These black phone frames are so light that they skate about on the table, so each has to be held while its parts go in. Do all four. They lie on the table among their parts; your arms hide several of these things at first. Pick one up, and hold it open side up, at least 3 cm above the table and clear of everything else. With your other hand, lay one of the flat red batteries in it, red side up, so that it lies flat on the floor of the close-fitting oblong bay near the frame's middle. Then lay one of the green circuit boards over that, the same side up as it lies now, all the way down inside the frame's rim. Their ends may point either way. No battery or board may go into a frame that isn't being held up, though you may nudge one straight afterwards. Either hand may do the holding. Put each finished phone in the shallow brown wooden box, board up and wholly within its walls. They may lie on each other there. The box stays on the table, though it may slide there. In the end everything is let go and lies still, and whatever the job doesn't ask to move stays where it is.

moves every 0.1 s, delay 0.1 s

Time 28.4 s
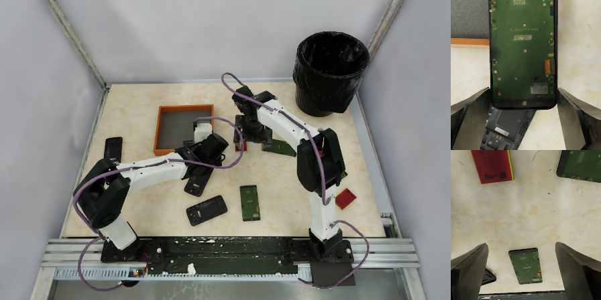C561 R514716370500598519600502493074 L470722366494567574600502507071

R506495494 L482500572499506496490
R504495497 L485498570500506495490
R502497499 L494497552501507496490
L502497535501508496490
R501502500 L510498517501508496490
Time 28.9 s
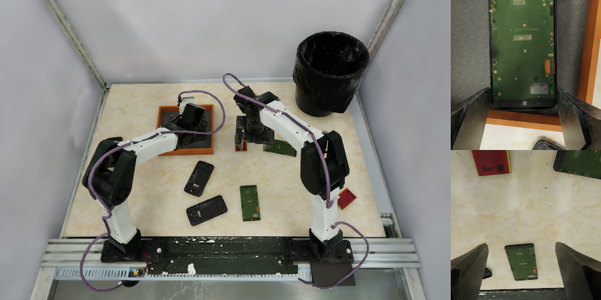C561 R515714368499598520600502496074 L456724391490568573599502512071

R501502500 L515498508500508496490
L515497507501506495490
R500502500 L514497507501505495490
L513497506501505495490
L513497506501505495490
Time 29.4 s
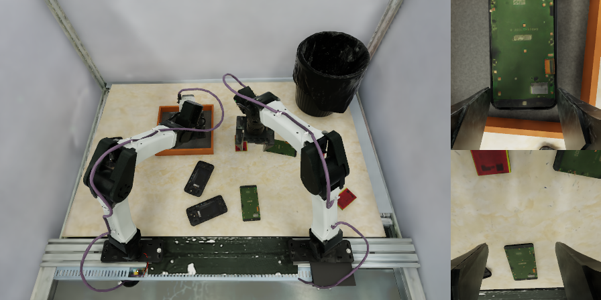C561 R515714368499598520600502496074 L456724392492568572600503509071

L512498506501504496490
L509498505501503497490
L505499503
hold
hold
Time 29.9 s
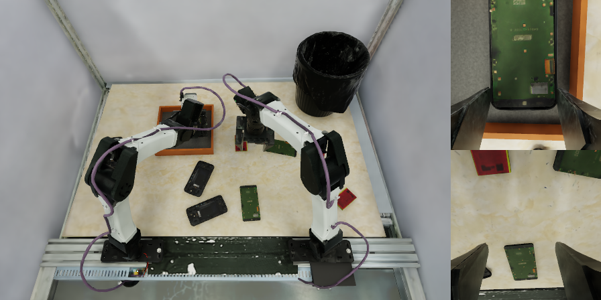C561 R515714368499598520600502496074 L460723394498568573600498505071

hold
hold
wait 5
R508504502499494499512 L499505500
R516507503498488499512 L499511500
R534512508496476498509 L499522501501499501490
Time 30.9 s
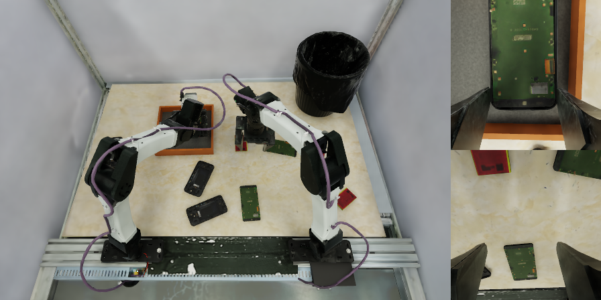C561 R515714368499598519600502497081 L460723394498568573600498504071

R549516511495465498500 L498534501502499501490
R558518514495456498500 L496541499
R561520514495449498500 L494541498
R559520514496445498500 L495528499
R557523514495443498500 L497517501
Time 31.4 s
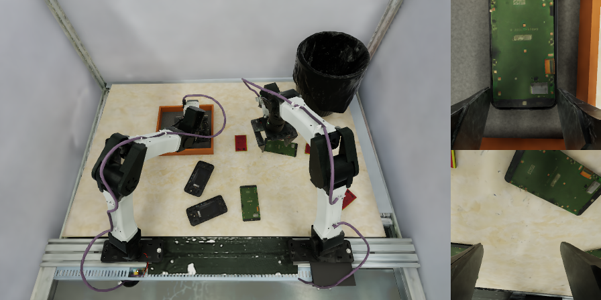C561 R536719373496599512595500533085 L460734394498568573600498504071

R557525513495442497500 L497509500
R558526513494442496500 L496506499
R557525512495443496500 L494508497
R556523511495444496500 L493509495499498503490
R543518509496454497500 L493510494498499503514
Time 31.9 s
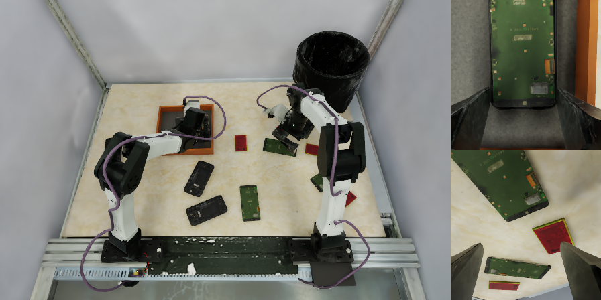C561 R560727379496600504559499580085 L461734396499565576600496504071

R530514506497464498500 L493510494498499503512
R514509503498476499500 L493505494498499503510
R505506501498484500500 L495500494498499502500
R500506499497491500500 L497483495
R500506498497495500500 L498466495
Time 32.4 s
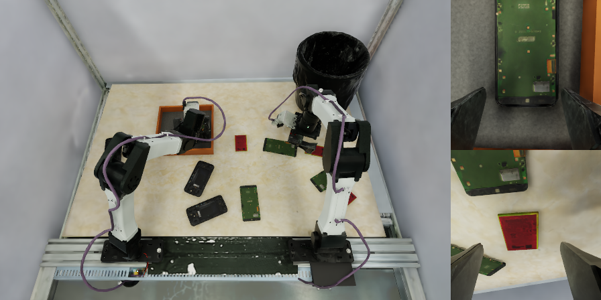C561 R570730383497600502530499595085 L460735396498565576600498505082

R499506497497496500500 L499456484498505501505
R499505496497497500500 L501444476500510500505
R499504497498498500500 L504453453501520499500
R499503497 L506473429499530499500
R499501497 L509498409495538500500
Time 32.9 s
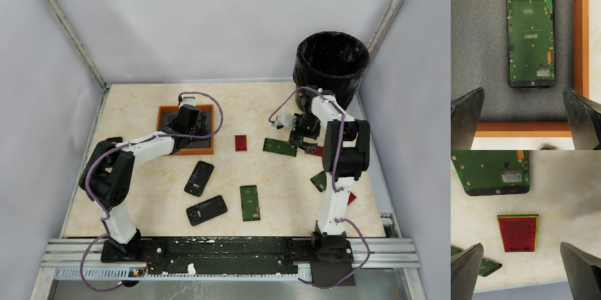C561 R570731383497600501526500597085 L457723388502564577600500498086

R499501497 L516506408496543500500
R500501497 L520503413498545498500
R500501497 L522501415500546496500
R500501497 L522501414500546496500
R500500497 L521504411500546496500
